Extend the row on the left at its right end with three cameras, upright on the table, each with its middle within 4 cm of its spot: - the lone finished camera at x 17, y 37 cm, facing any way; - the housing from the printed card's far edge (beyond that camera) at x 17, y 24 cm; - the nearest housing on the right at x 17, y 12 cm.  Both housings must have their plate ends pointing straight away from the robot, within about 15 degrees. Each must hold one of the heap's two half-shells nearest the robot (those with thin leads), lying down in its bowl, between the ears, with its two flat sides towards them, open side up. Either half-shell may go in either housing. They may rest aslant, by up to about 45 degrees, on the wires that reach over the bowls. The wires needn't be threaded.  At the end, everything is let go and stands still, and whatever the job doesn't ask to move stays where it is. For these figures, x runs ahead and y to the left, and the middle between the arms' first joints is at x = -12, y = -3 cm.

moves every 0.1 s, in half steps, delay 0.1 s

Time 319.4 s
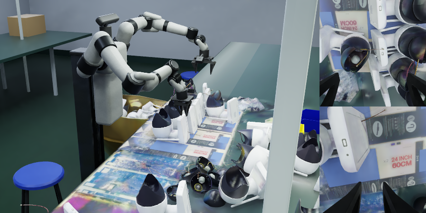C520 R533678689512599508586494450028e473616634 L567648786500600500407500537088e480573803

R538518384498530513500
R534522388502530516500
R534520388502530516500
R534518390502530516500
R538516388499530515500
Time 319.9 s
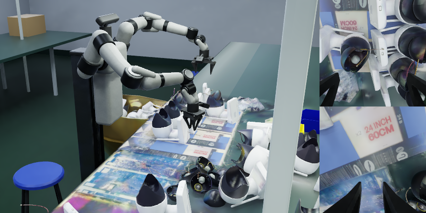C520 R541685660500600505570504429028e473609632 L567648786500600500407500537088e480573803

R541514396500528513500
R538512412502526512500
R536512417502524512500e549484571
R529508445502518510500e548488572
R523502470502510506500
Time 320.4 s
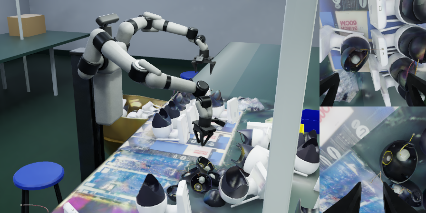C520 R549691630488599505547510412028e480605642 L567648786500600500407500537088e480573803

R516500503
R504500511
R498500507
R500500506
R500500506
R499500509
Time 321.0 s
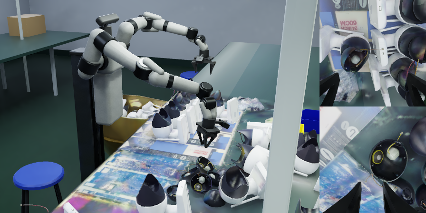C520 R551690630488599506546511412028e484604648 L567648786500600500407500537088e480573803

hold
hold
hold
hold
R497518503496506499500
R496538508491512499500
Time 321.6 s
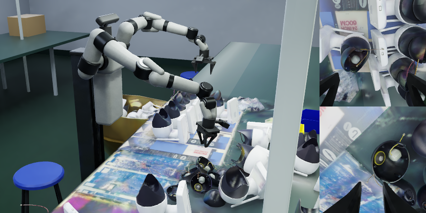C520 R552691631488599506546511412028e484605648 L567648786500600500407500537088e480573803

R493560509491510499500
R491568510494504500500
R492556503
R494544502
R499532503
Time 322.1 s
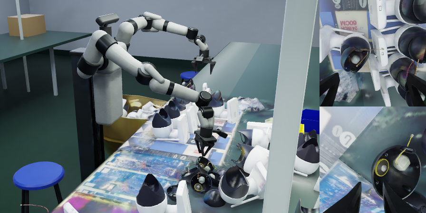C520 R549703632488599504540508409028e486611652 L567648786500600500407500537088e480573803

R501528502
R500518500497498499473
R498510501498500501473
R502502499497500499486
hold
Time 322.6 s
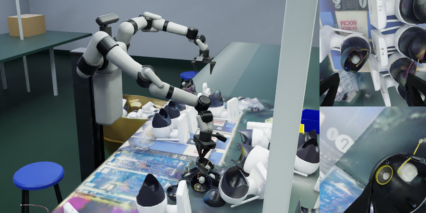C520 R549708632488599504540508409002e486615653 L567648786500600500407500537088e480573803

hold
R502498493
R502478495
R503458497
R508434493
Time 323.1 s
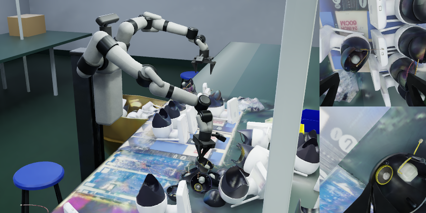C520 R549707634488599504541509409002e486613652 L567648786500600500407500537088e480573803

R507422485e484464461
R505434485e484474461
R500454487
R493480494
R495496498
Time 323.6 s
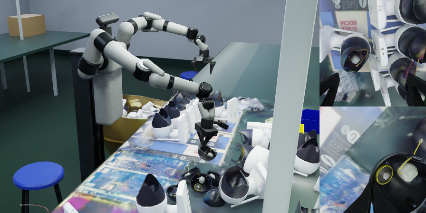C520 R551692633490599502542506409002e484606647 L567648786500600500407500537088e480573803

R496500501
hold
hold
hold
hold
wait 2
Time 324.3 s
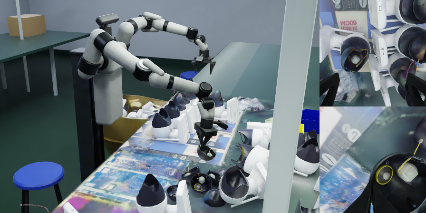C520 R550692633489599503541507409002e483605646 L567648786500600500407500537088e480573803

hold
R487490516501492497499
R476480534502486495499
R463464550503476490499
R453452558503470486499
R445450565503468486499
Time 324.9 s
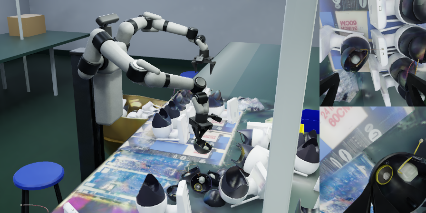C520 R545687644493600506553509416002e476604636 L567648786500600500407500537088e480573803

R444456567503468486499
R444462569503466484499
R445466576505466485499e460474468
R446472575507468485499e468472477
R451470575506466483499
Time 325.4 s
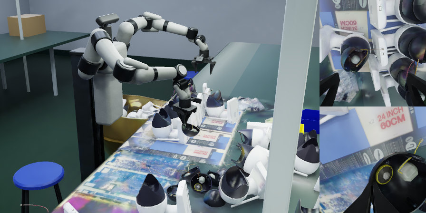C520 R529677664501599510577505436002e464600624 L567648786500600500407500537088e480573803

R455468580506466481499
R452474584506466483499
R449484587507464485499
R452484584507464485499
R456484584508466482499
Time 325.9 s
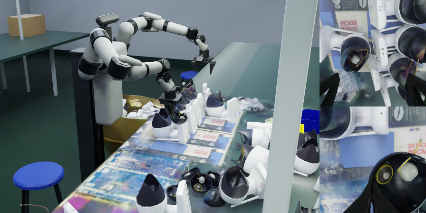C520 R515672685508598518593499463002e459597621 L567648786500600500407500537088e480573803

R456486584508466480499
R453490587508464480499
R453490592508464482499
R458486594508464482499
R458486590508466482499e532490529
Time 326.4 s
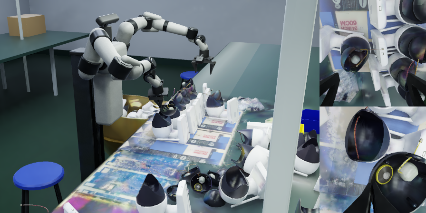C520 R501670705513595527599489491002e461597623 L567648786500600500407500537088e480573803

R470488570507474485499e527486526
R481488552507480489499
R494492530506490493499
R500494517504496494499
R505496509
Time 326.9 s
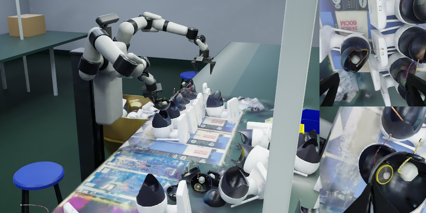C520 R494669716515593533598482507002e465595627 L567648786500600500407500537088e480573803

R505496509
R503496509
R505496509
R503496508
R501498504
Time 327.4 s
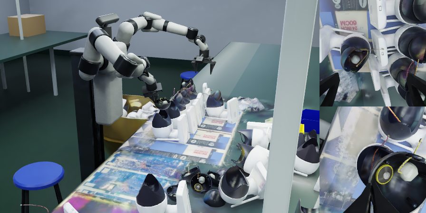C520 R495669717516593533598481507002e465596627 L567648786500600500407500537088e480573803

hold
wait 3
R499516503500498500499
R497532503500496500499
R496548499
R501546497
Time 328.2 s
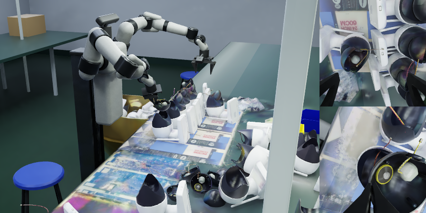C520 R494673718516593534598480509002e466597628 L567648786500600500407500537088e480573803

R500530500e505502507
R498524501e507500506
R498524501
R497522499
R494518500
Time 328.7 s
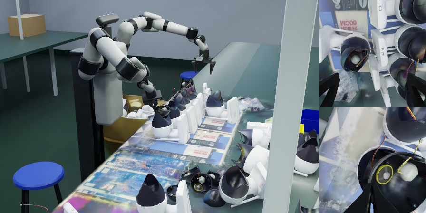C520 R494680718516593534598480509002e467600629 L567648786500600500407500537088e480573803

R494516502
R494518500
R496514501
R496512501
R496510501e504496505
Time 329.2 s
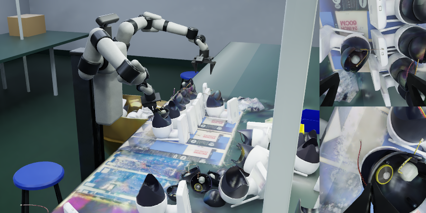C520 R493683719516593534598480509002e468602629 L567648786500600500407500537088e480573803

R496512499e504496505
R494512500
R496508499
R497506499501500502525
R499504498501500502525
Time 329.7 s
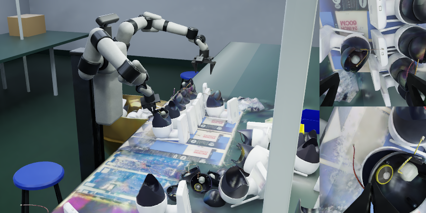C520 R492685719517592535597479509005e468603630 L567648786500600500407500537088e480573803

R497504497499500503519
R497506492
R497506492
R498504494
R499502496
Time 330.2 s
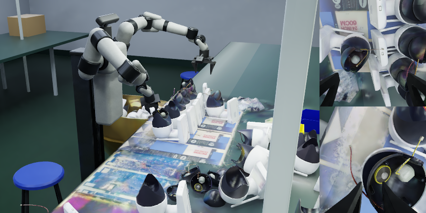C520 R492685719517592535597479509026e468602630 L567648786500600500407500537088e480573803

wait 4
R498478494
R497456491
R503434467496496499500
R514424444490494497500
R535458415483490495500
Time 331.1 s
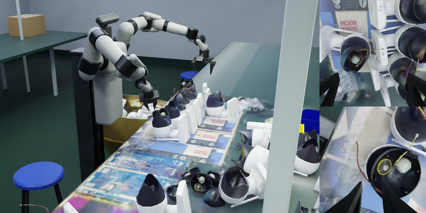C520 R490675714513594532598482513026e464593628 L567648786500600500407500537088e480573803

R552498402476484494500
R559524387470482494500e469430507
R553522395473480495500e478446510
R557518398475480494500
R555522399473480497500
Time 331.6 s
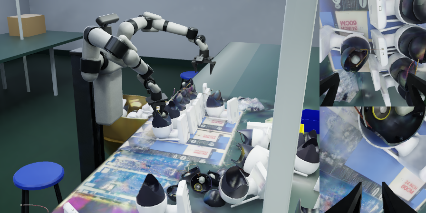C520 R501678692512598516594484531026e457577627 L567648786500600500407500537088e480573803

R552524398473480497500
R554522402473478497500
R549522407473478497500
R549522407475478496500
R549524407475476496500
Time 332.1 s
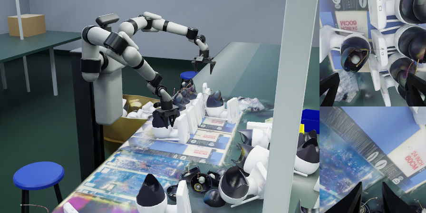C520 R514685666513599495587491549026e457574629 L567648786500600500407500537088e480573803

R550526405474478499500
R550526409474478499500
R546528411474478499500
R544530411474478499500e519534499
R547530413477476500500e521538499
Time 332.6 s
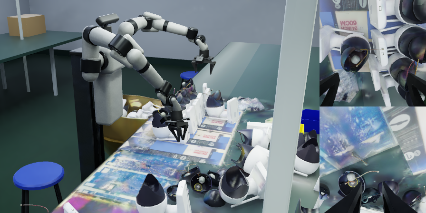C520 R527690640518595474576504564026e461577631 L567648786500600500407500537088e480573803

R543530418479480501500
R543524427480480499500
R535520455487484498500
R520520473491488499500
R511512494497492499500
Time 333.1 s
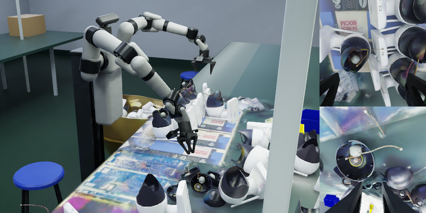C520 R536695620522589460567516572026e466584632 L567648786500600500407500537088e480573803

R506506504
R505502509
R505502509
R504502511
R503502509
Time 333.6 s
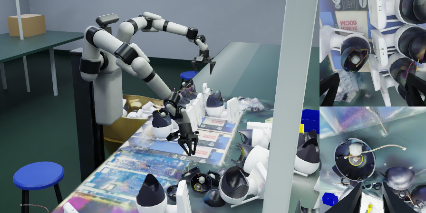C520 R537696619523588459566517573026e466586633 L567648786500600500407500537088e480573803

R503500508
R502500506
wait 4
R504518492502496499500
R507536485506494498500
R508552476506496500500
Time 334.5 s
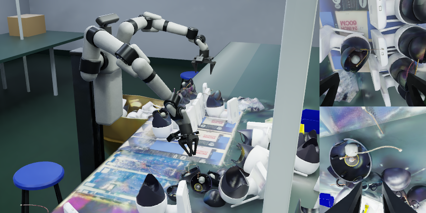C520 R538698619525589461564515576026e467587633 L567648786500600500407500537088e480573803

R510556475
R513548484
R510540492
R509530495
R509524490
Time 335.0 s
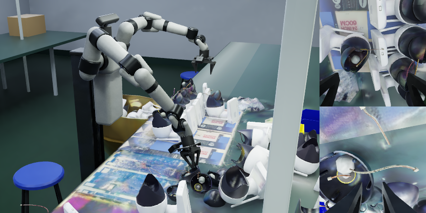C520 R540710614525590463562514577026e470597633 L567648786500600500407500537088e480573803

R504514494499500498475
R501506497500500500475
R502500499500500500487
hold
hold
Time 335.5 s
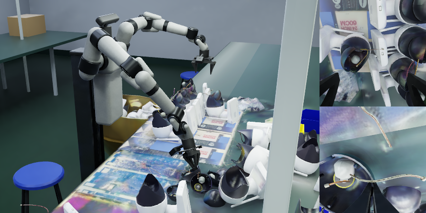C520 R541712613525590463562514577003e471600634 L567648786500600500407500537088e480573803

hold
R498482501
R499462503
R499438503
R498422490
R494430479496504499499
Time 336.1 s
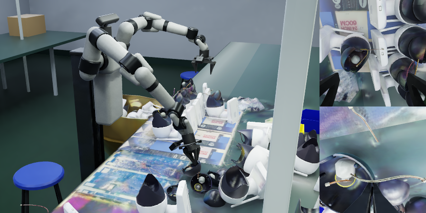C520 R541706617526590466560512579002e470595634 L567648786500600500407500537088e480573803

R495446481
R493474486
R491490488
R491494488
R493494488
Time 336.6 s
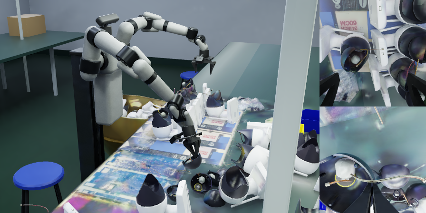C520 R541698616527590465561512579002e468588633 L567648786500600500407500537088e480573803

R495494487
R495494487
R497494491
R497496492
hold
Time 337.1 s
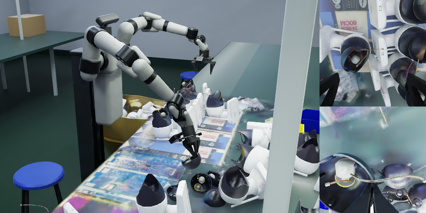C520 R541697615526590464562513578002e467588632 L567648786500600500407500537088e480573803

hold
hold
R497490522504508501499
R495480544506516500499
R497464573510526498499
R501450589512534498499
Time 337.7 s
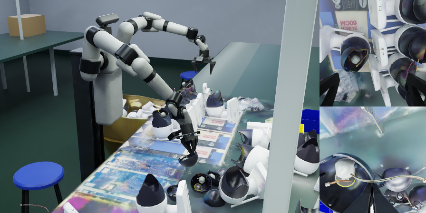C520 R538696621521591465568512573002e466586632 L567648786500600500407500537088e480573803

R499444596513534500499
R496446595513534500499
R494450594513536500499
R494454594513536502499
R495460598515536501499
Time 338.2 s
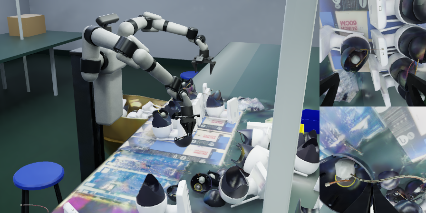C520 R535684644509595471587506548002e466578635 L567648786500600500407500537088e480573803

R495464604515534499499
R492468607513532502499
R492472607513532502499
R494476606513534502499e528520518
R490482608515534501499e530528519
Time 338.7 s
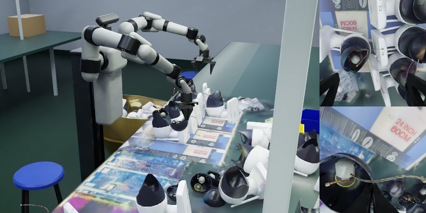C520 R534675668501598481598502518002e469577639 L567648786500600500407500537088e480573803

R485490610516534503499
R486492607514534503499
R494492611515532501499
R492494612516532498499
R489500609515534501499
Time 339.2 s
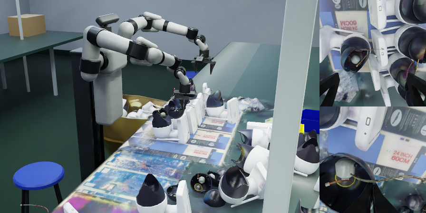C520 R530671695495600496599504484002e478587646 L567648786500600500407500537088e480573803

R488502607516534503499
R489500610516534503499
R487500609516534503499
R484502612516534503499
R484500612516534503499
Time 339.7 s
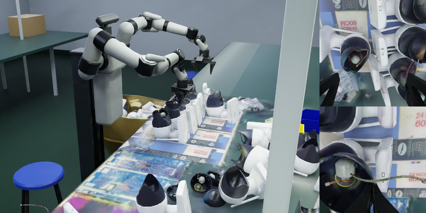C520 R528670717494599510590509458002e486602655 L567648786500600500407500537088e480573803

R489494610513538502499
R491488620518542502499e509398582
R498484601510538498499e502384580
R515478569504530492499e496408570
R515484531500514494499
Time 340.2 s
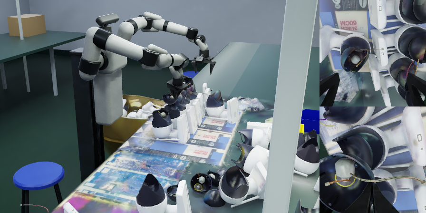C520 R524671740494597523576519437002e488595668 L567648786500600500407500537088e480573803

R503494509
hold
hold
hold
hold
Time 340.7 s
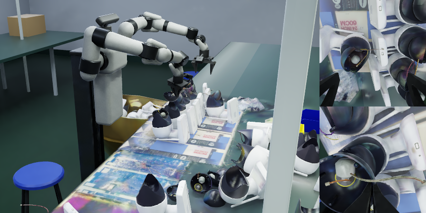C520 R525669742496597523573518435002e487590672 L567648786500600500407500537088e480573803

hold
hold
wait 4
R499518504499500498499
R499536504
R498548505
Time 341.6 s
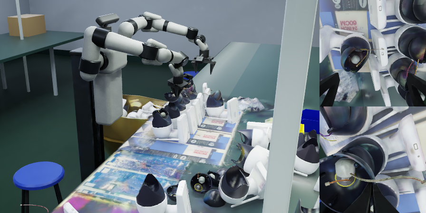C520 R525671742497597522573517434002e487590673 L567648786500600500407500537088e480573803

R501548504e497492522
R499530504e494474525
R499518504
R500516511
R495522504
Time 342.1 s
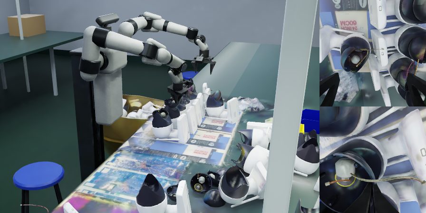C520 R525680743498598522573516434002e487590677 L567648786500600500407500537088e480573803

R493520505e494480519
R496516506e492472524
R494510507
R496502508
R494508502
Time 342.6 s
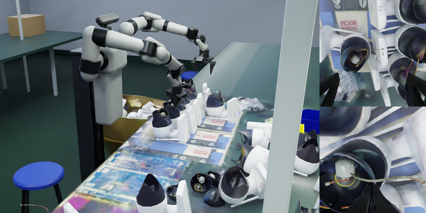C520 R524685743498598522574516434002e486589681 L567648786500600500407500537088e480573803

R496510501e495490510
R495510504e495488515
R496506506
R498504505
R497504503502500499525
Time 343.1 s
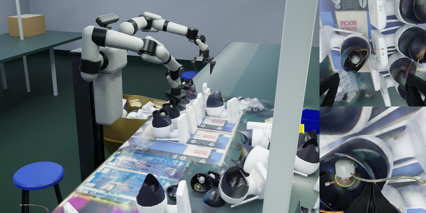C520 R522687744498598522574516434002e486588683 L567648786500600500407500537088e480573803

R499502503502500499525
R499502503502500499519
hold
hold
hold
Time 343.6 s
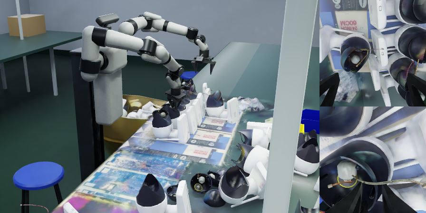C520 R523687744499597522574516434026e486588683 L567648786500600500407500537088e480573803

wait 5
R501478496
R500458494
R509426478500500500515
R512448474497500499515e492464479 Le500500500
R512476481497502499509e500492483 Le500500500
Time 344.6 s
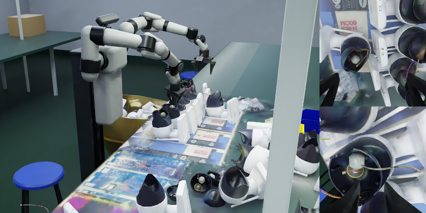C520 R522679743498597523574517435035e485583680 L567648786500600500407500537088e480573803

R505460479
R514440446
R534434413
R537452397
R531458405
